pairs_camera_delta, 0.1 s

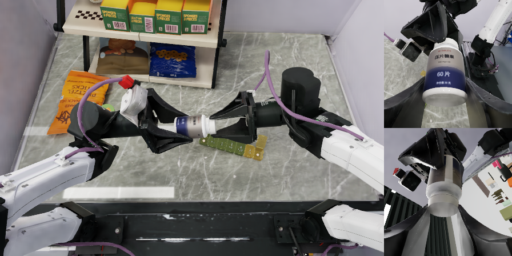R 52 -8 534, -98 8 16, 14 90 41, 38. L -11 -1 540, 99 -8 -13, -1 84 -54, 50. Camera 755, 2 -45 -89

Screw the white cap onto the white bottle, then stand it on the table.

R: position x=-1 y=+1 z=-2 rotation rx=-6.7 ry=+0.4 rz=+0.9 grip=-38 | L: position x=+2 y=+1 z=+1 rotation rx=+4.6 ry=-0.1 rz=+0.8 grip=-42
